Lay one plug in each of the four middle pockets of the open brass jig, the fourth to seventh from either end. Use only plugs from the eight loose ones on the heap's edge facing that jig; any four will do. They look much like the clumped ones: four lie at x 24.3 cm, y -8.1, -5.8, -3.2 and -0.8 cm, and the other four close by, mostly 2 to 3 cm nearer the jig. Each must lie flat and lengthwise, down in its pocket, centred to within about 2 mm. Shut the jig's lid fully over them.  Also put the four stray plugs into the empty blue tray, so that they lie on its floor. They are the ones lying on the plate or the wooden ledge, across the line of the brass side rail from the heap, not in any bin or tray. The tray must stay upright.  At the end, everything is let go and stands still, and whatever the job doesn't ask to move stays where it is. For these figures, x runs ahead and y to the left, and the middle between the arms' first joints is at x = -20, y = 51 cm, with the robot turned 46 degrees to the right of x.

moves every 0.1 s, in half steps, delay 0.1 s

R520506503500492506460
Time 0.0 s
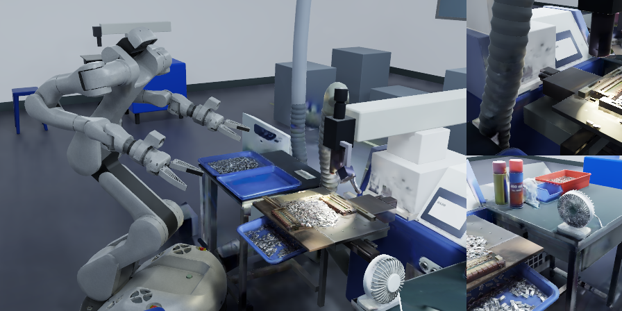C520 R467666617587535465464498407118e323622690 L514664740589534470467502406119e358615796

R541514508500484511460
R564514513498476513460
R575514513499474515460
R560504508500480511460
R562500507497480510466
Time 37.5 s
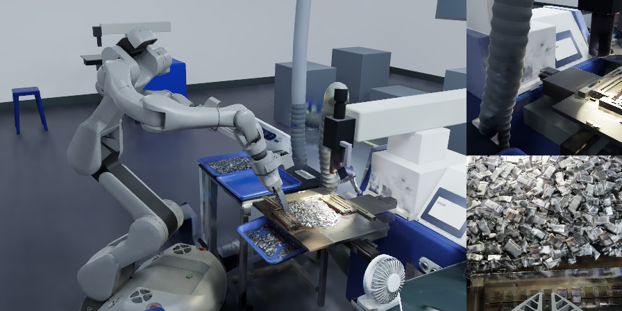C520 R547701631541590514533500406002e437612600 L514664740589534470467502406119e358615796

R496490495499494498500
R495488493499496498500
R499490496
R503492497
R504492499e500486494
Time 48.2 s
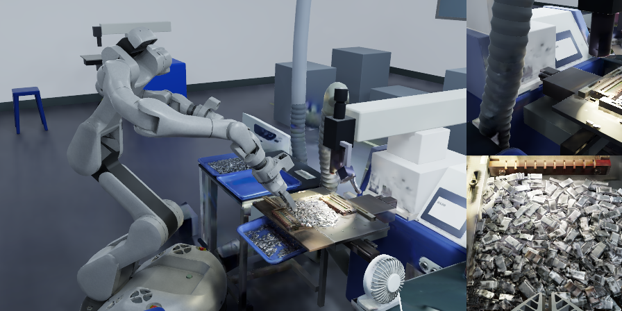C520 R554701637554580526544499410002e431615597 L514664740589534470467502406119e358615796

R462496484499508503500
R469498486499508503500
R477496489
R479498490500504500500
R484498491e483510495
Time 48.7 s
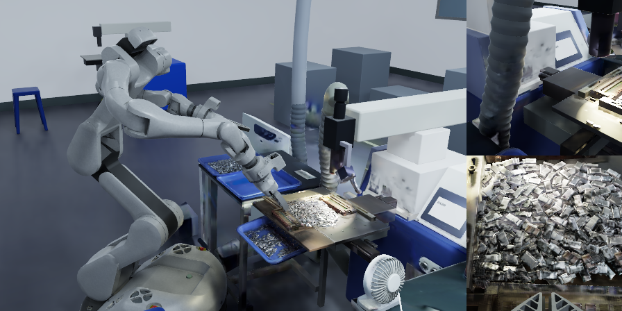C520 R547701634555581522539499408002e424615593 L514664740589534470467502406119e358615796

R487498494500504500500
R483506494
R483504495
R489498493501504502500
R492496496
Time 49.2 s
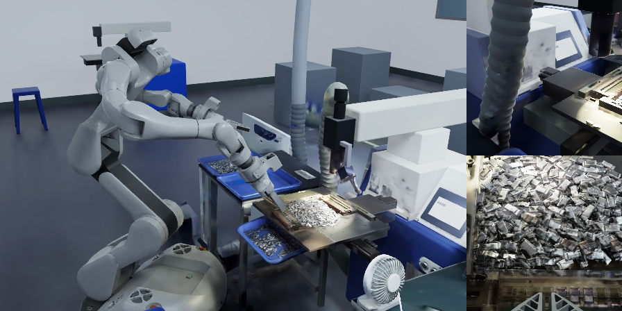C520 R544701633556580521537499407002e421616592 L514664740589534470467502406119e358615796

R495498498
hold
hold
hold
hold
hold
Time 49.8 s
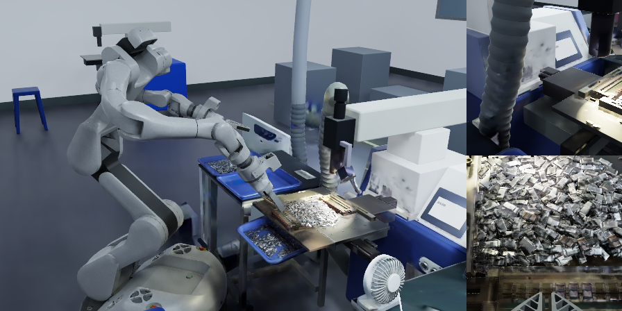C520 R544700633555581521536499407002e421616592 L514664740589534470467502406119e358615796

hold
hold
R512504504500500500509
R522506509
R526508512
R522506509
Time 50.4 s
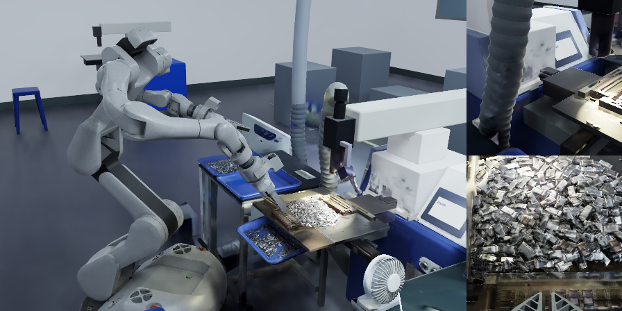C520 R547701634555581521536499407003e423616593 L514664740589534470467502406119e358615796

R517506505
R512508504
R510508505
R510508505
R510508505
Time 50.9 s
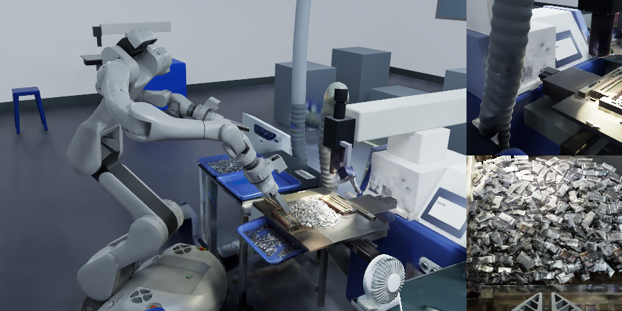C520 R549703635555581521536499407003e426617595 L514664740589534470467502406119e358615796

R508508504
R503506503
R503506501
R503506501
R503504501
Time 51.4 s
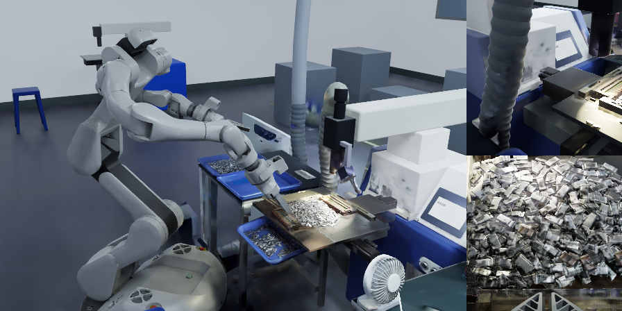C520 R550704635555581521536499407003e426618595 L514664740589534470467502406119e358615796

hold
hold
hold
hold
hold
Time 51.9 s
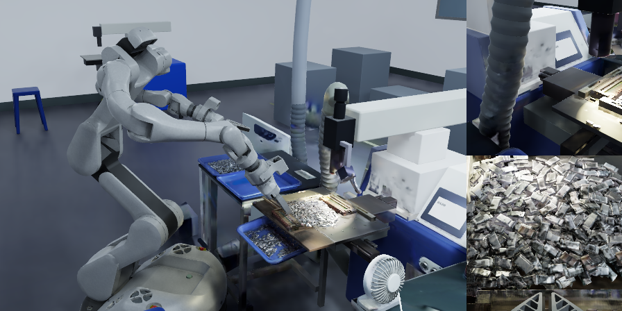C520 R550705635555581521536499407003e426618596 L514664740589534470467502406119e358615796

R500500500500500500514
R500500500500500500507
hold
hold
hold
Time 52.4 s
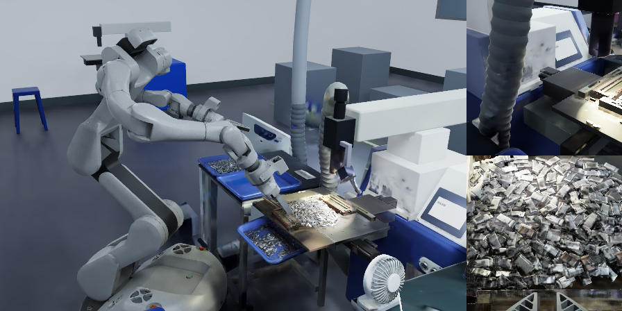C520 R550705635555581521536499407009e426618595 L514664740589534470467502406119e358615796

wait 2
R500492500
R500484500
R490478489499500504500
R483476476496500508500
R489478481
R490480484497500503500
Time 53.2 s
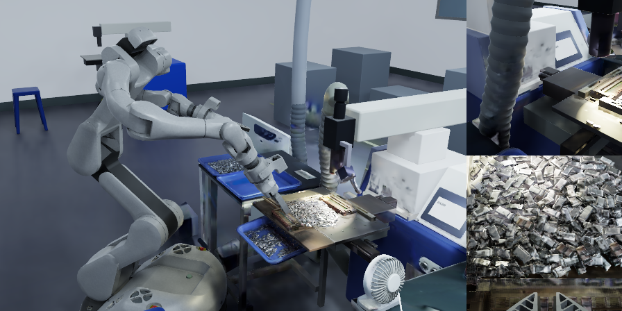C520 R548702633552583520537499407009e426616594 L514664740589534470467502406119e358615796

R487482483498500505500
R489482483
R491484486499500504500
R492486490
R494486489499500503500
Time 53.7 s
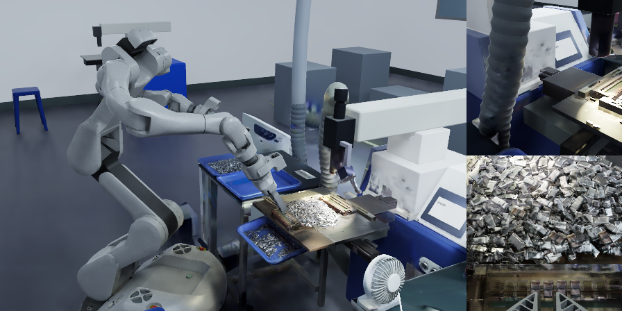C520 R545700630549585519537499407009e426613593 L514664740589534470467502406119e358615796

R494488489499500503500
R493488492499500503500
R493490492499500503500
R495492493
R498492494
